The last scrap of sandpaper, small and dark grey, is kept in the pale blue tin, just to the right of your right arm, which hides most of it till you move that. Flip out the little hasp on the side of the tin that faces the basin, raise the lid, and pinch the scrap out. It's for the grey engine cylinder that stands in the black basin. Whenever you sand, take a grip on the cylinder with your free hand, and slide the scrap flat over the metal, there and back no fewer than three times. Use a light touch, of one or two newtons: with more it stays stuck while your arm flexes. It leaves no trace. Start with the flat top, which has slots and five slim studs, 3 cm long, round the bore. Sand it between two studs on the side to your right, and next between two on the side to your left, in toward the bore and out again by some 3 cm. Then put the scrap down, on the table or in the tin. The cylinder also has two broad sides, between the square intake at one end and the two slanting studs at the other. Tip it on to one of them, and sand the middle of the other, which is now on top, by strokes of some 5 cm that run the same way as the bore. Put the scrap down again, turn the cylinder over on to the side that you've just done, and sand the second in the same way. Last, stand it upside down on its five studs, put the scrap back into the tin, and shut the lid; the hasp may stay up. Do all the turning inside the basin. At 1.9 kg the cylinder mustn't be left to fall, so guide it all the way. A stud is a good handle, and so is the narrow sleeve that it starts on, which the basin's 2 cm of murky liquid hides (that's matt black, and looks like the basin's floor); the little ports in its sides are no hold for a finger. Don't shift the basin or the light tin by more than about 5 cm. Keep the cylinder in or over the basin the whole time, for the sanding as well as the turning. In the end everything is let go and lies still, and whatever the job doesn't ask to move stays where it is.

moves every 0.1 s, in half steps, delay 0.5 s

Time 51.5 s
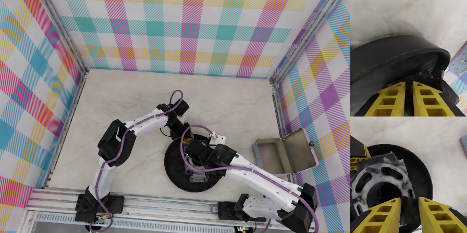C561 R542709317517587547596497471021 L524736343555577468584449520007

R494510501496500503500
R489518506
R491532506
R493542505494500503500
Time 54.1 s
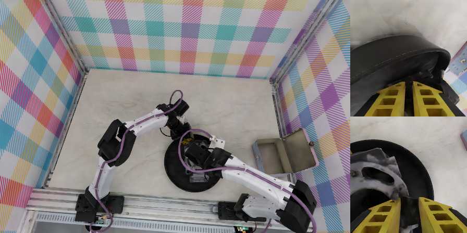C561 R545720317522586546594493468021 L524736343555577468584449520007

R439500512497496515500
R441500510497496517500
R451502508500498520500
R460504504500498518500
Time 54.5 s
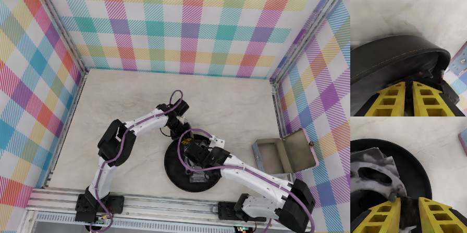C561 R545720317525586544594489468021 L524736343555577468584449520007

R480504500497498517500
R493504495497498517500
R504504491497498517500
R512504488497496515500
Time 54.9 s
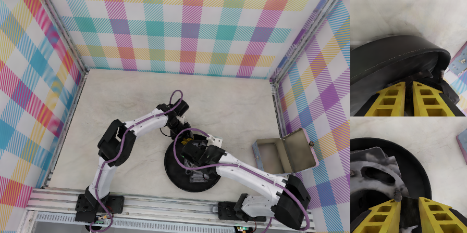C561 R544720318527586544594486468021 L524736343555577468584449520007

R497504494494496509500
R478504500493494505500
R460504506493494503500
R449504510493496505500
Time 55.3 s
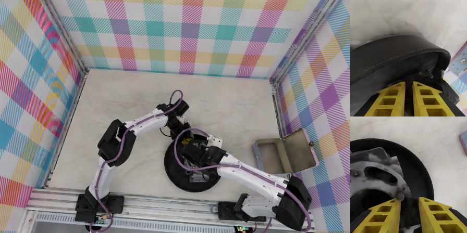C561 R544720318525586545594490468021 L524736343555577468584449520007

R443500511495496507500
R437500512496496511500
R437500512499496515500
R437500512498498519500
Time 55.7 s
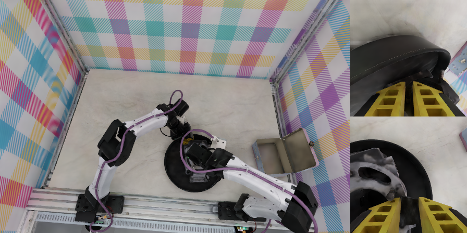C561 R545720317523586545594493467021 L524736343555577468584449520007

R449502510498498521500
R460504506498498521500
R480504500498498519500
R493504495498498519500
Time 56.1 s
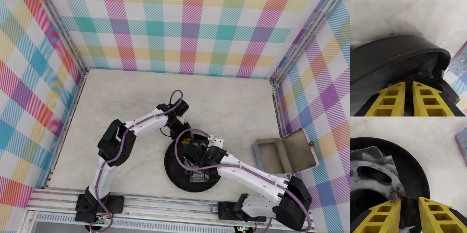C561 R545720317528586543594485468021 L524736343555577468584449520007

R502504491497496517500
R512504489496496513500
R497504494493496507500
R480504500493496505500
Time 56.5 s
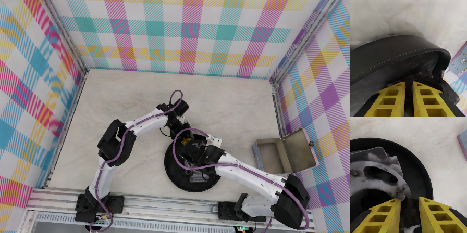C561 R543720318527586544594486468021 L524736343555577468584449520007

R460504506493494505500
R449502508493494505500
R443500511493496507500
R439500512496496509500
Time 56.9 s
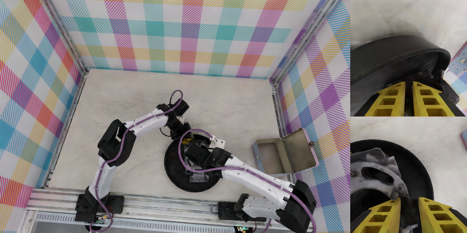C561 R545720317522586546594493467021 L524736343555577468584449520007

R439500512497496515500
R439500512500498518500
R449502508500498520500
R460502506500498520500
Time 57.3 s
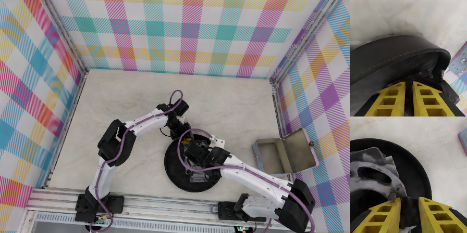C561 R545720317525586544594489468021 L524736343555577468584449520007

R480504500497498517500
R493504495497498517500
R504504491497496517500
R512504489495496515500
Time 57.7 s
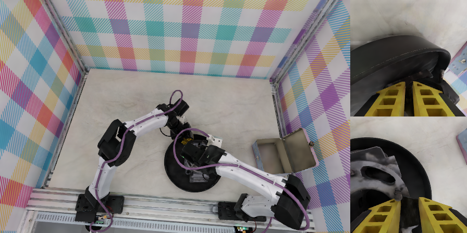C561 R544720317528586544594486468021 L524736343555577468584449520007

R499504494494496509500
R478504500493496505500
R460504504493494503500
R453504507493496505500
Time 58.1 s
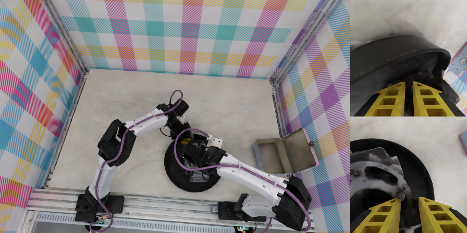C561 R543720318525586545594490468021 L524736343555577468584449520007

R451500508495496507500
R447500508496496511500
R441500510496496513500
R439500510497496517500
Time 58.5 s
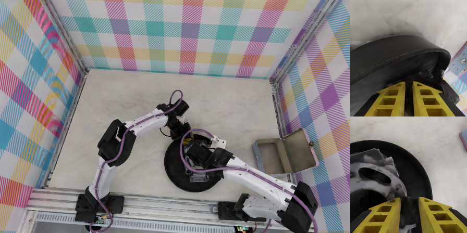C561 R545720317523586545594493467021 L524736343555577468584449520007

R441500510497496517500
R447500508498498519500
R454502507497498517500
R462504503497498517500
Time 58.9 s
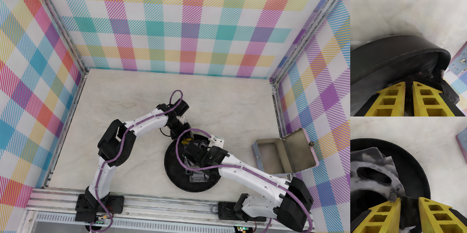C561 R545720317527586544594487468021 L524736343555577468584449520007

R466504503497498517500
R466504503497498517500
R466504503497498517500
R466504503497498517500
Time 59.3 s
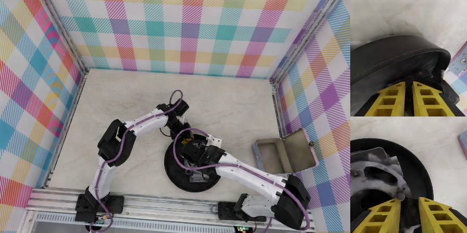C561 R543720318527586544594487468021 L524736343554577468584449520007

R466504503497498517500
R466504503497498517500
R466504505497498517500
R468504504497498515500
R468502504497498515500
R468502504497498515500
R468502504499498515500
R468502504499498515500
R468502504497498515500
R468502504497498515500
R468502504499498515500
R468502504499498515500
R481498498497496517500
R491496494495496517500
R500494488495496517500
R520492486497496507500
R540498484497496493500
R541488490498498488500
R536476495500498488500
R536478495500500488500
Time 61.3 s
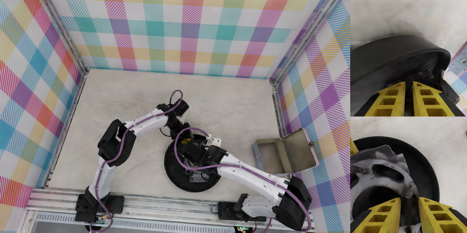C561 R540719318518588544595496469021 L524736343554577468584449520007

R534478497502500487500
R534480497501500485500
R536482497501500485500
R536482497501500485500
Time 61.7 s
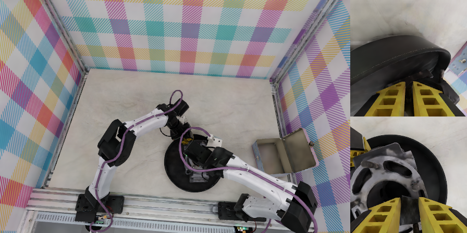C561 R538718317510589544595504470021 L524736343554577468584449520007

R536484497501500485500
R534486495499500484500
R530492496499500484500
R526496495499500486500
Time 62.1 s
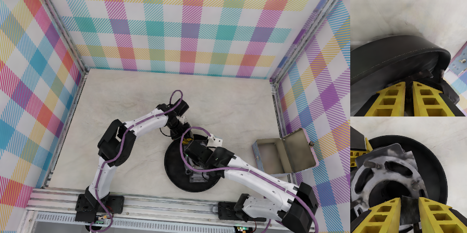C561 R538717317509589544595505470021 L524736343554577468584449520007

R520500496500502490500
R512502498499502494500
R504502499
hold
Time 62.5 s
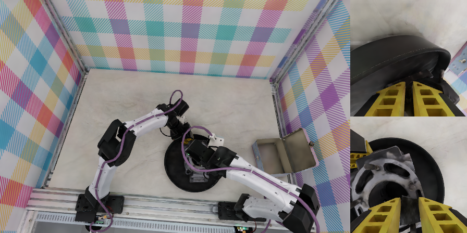C561 R540715317510589545596504471021 L524736343554577468584449520007

hold
hold
hold
hold
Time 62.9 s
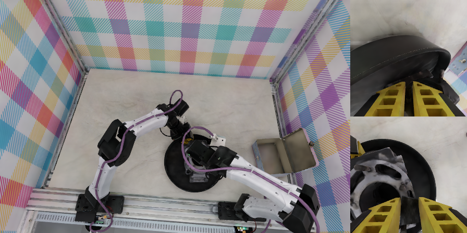C561 R542715316515588544596499471021 L524736343554577468584449520007

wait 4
R493504503
R487508507501500504500
R491514506
R494520503498500500500
R494520503498500500500
R494520503498500500500
R496524501
R500530500
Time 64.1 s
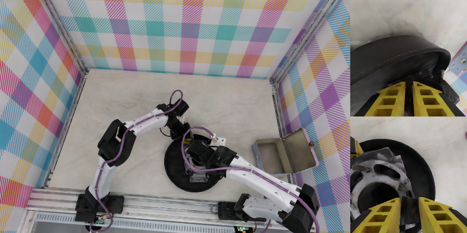C561 R543715317515588544596498471021 L524736343554577468584449520007

R504532497
R507534495495500497500
R493528495493500497500
R481524498494500499500
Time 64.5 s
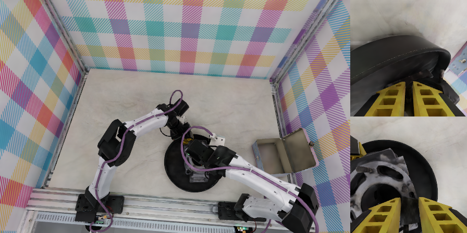C561 R542715317514588545596499471021 L524736343554577468584449520007

R470522502494500499500
R460512506
R468506502
R485504497499498506500
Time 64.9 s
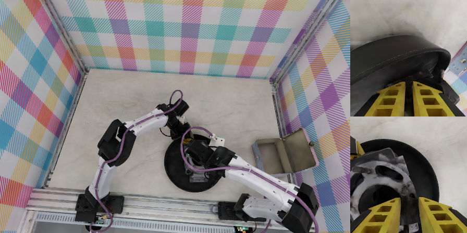C561 R542717317515588545595499470021 L524736343554577468584449520007

R508506490
R524508485
R531508482
R537510481
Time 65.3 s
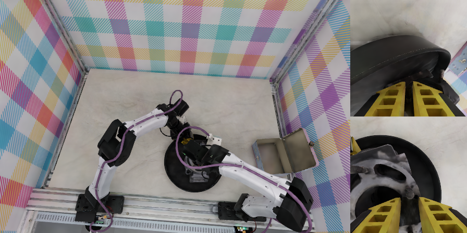C561 R540720318518589543595496469021 L524736343554577468584449520007

R514510487
R492512491496494501500
R477512496494494499500
R465512501494496499500
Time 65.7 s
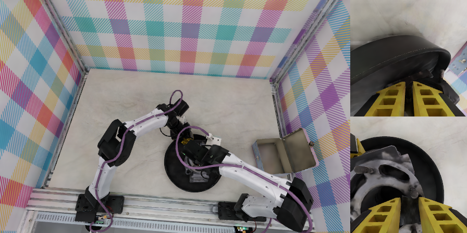C561 R540719318516589544595498469021 L524736343554577468584449520007

R460510504496496501500
R458504502
R469502500
R476502501
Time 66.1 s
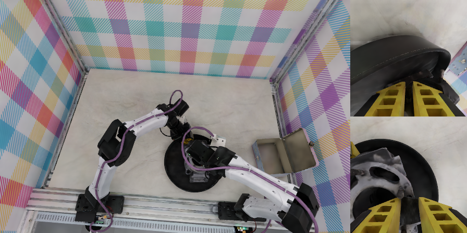C561 R543719318516588544595499468021 L524736343554577468584450520007

R491504498
R499506494
R513506491
R526508487
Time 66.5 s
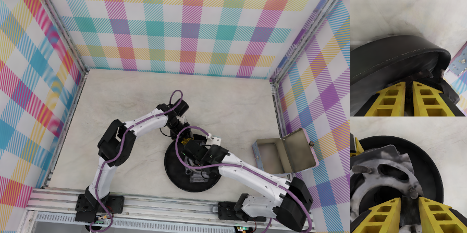C561 R539720318517589543595497470021 L524736343554577468584450520007

R535508483
R539510480
R516510487
R493512493496494499500
R475512499494494499500
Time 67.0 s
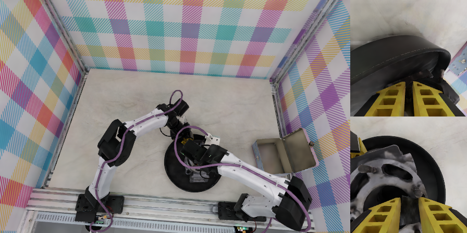C561 R539719318516589543595498469021 L524736343554577468584450520007

R465512501494494499500
R460506504496496501500
R458502502
R468502502
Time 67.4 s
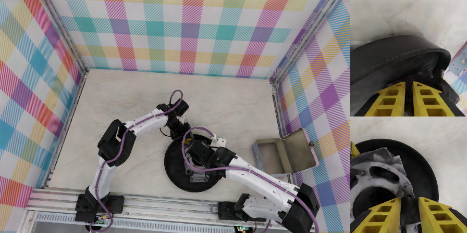C561 R543719317515588545595500468021 L524736343554577468584450520007

R477504498
R493506495
R501506494
R514506489
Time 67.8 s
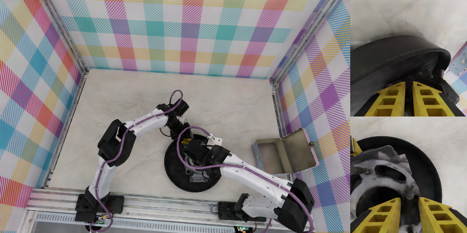C561 R540720318517589543595497469021 L524736343554577468584450520007

R528508484
R537508481
R541510480
R516510487
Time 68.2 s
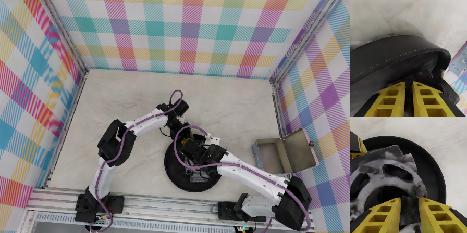C561 R538720319516589543595497469021 L524736343554577468584450520007

R495512493496494499500
R477514496494494499500
R465512501494494499500
R460508504496496501500
R458502504
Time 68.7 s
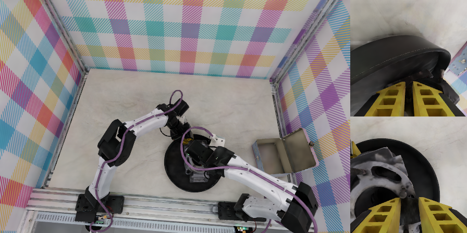C561 R543719318515588545595500468021 L524736343554577468584450520007

R468502502
R478502500
R489504496
R498506492
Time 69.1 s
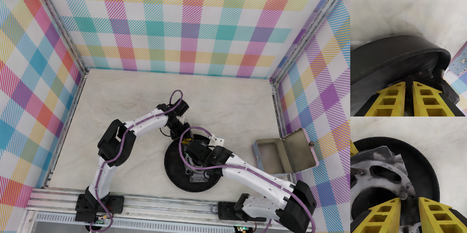C561 R541720318517589543595497469021 L524736343554577468584450520007

R512508489
R526508485
R535508481
R539508480
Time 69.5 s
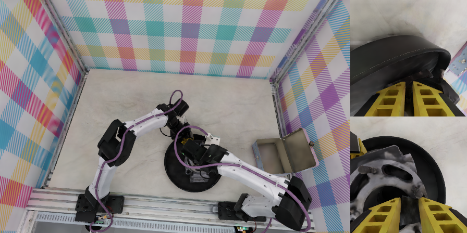C561 R538720319517589543595497469021 L524736343554577468584450520007

R516510487496496501500
R495512493494494499500
R479514496493494497500
R469514500493494497500
R467508500496494499500
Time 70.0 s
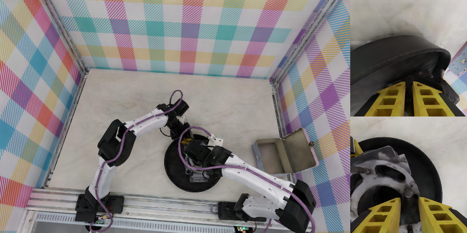C561 R541719318515588544595499468021 L524736343554577468584450520007

R467502500
R469500500
R474502501
R480504500
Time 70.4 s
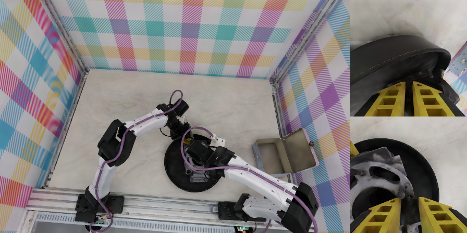C561 R542719318516588544595498468021 L524736343554577468584450520007

R485504499
R491504496
R497506494
R501508494
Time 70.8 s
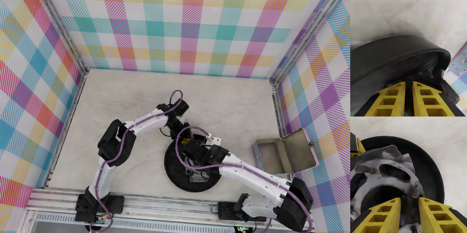C561 R539719318516589543595497470021 L524736343554577468584450520007

R501508494
R501508494
R498508492
R498508492
R498508492
R500508492
R501508494
R501506494
R499502494
R499502494
R499502494
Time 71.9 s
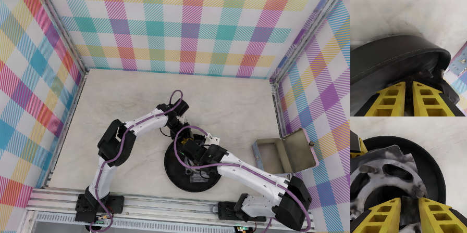C561 R538720319516589543595497470021 L524736343554577468584450520007

R499502496
R499502496
R499502496
R499502496
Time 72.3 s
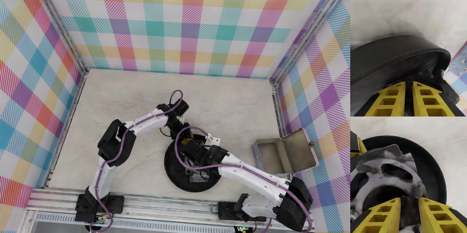C561 R539720318516589544595498470021 L524736343554577468584450520007

R499502496
R499502496
R499502496
R499502496
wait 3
R506504497
R511504496
R521504492
R531506490
R541506490
R543506492497500494500
R540504494497502493500
R536504495496502491500
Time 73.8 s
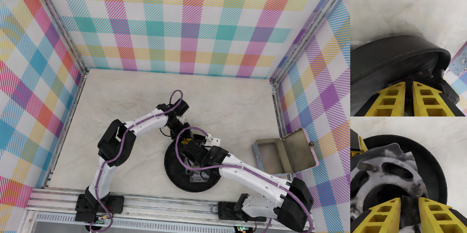C561 R538720318514589544595500470021 L524736343554577468584450520007

R520504500496502489500
R509504502496502489500
R495502507496502489500
R484502511496502489500
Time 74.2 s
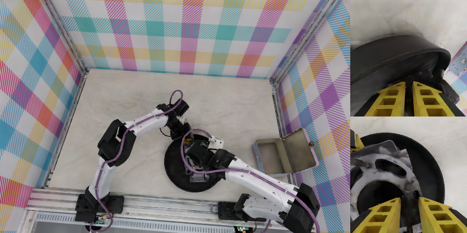C561 R541720316511589545596503471021 L524736343554577468584450521007

R474502515498502490500
R467500517
R467500517
R467502517501504506500
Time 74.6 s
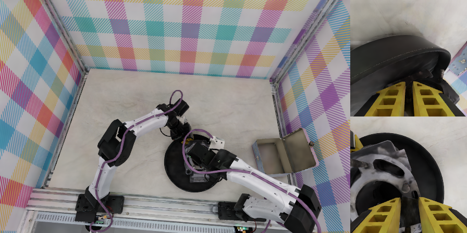C561 R541720316510589544596503471021 L524736343554577468584450521007

R476502515502504508500
R486502511502504510500
R502504508502504510500
R515504503502502510500
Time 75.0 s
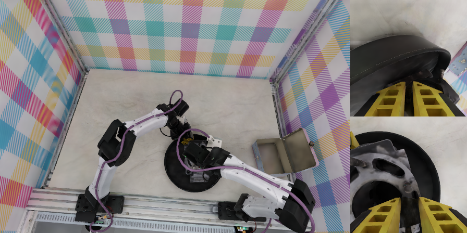C561 R541720316518589542596495472021 L524736343554577468584450521007

R522504500502502510500
R528504497
R530504496
R532504496497500493500
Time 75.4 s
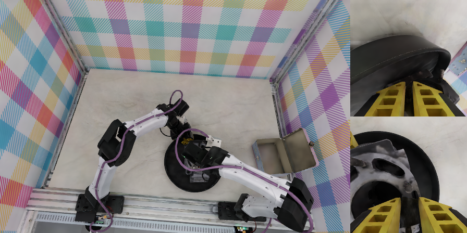C561 R541720316519589542596493471021 L524736343554577468584450521007

R520504500496500489500
R509504502495500487500
R495504507495502487500
R484502511495502487500
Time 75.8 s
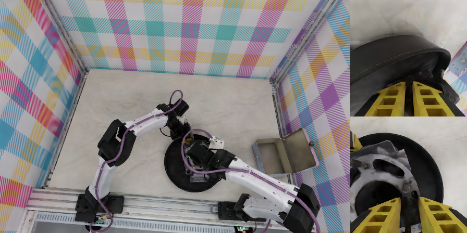C561 R541720316511589545596503471021 L524736343554577468584450521007

R474502515498502488500
R467500517
R467500517
R467502517501504506500
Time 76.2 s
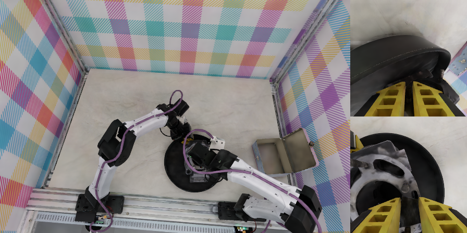C561 R541720316510589544596504471021 L524736343554577468584450521007

R476502515502504510500
R486502511502504512500
R502504508502504510500
R515504503502504510500
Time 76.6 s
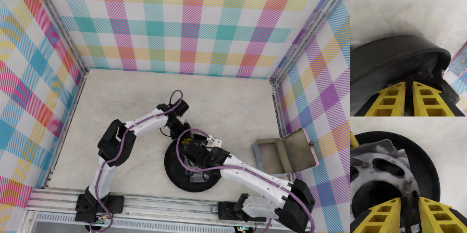C561 R541720316518589542596494472021 L524736343554577468584450521007

R522504500502502510500
R528504497
R530504496
R530504496497500493500
